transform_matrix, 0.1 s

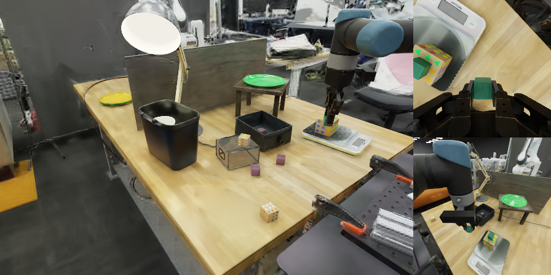R 474 -189 131, 0 1 -100, -62 79 1, 24. Camera 136 555 466, 69 -53 -48, -62 -79 -2
matrix: -0.788 -0.616 -0.004 0.474 -0.616 0.788 0.006 -0.189 -0.001 0.007 -1.000 0.131; gripper: 0.024

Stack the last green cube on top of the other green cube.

matrix: -0.815 -0.579 -0.002 0.477 -0.579 0.815 0.005 -0.197 -0.001 0.005 -1.000 0.142; gripper: 0.000
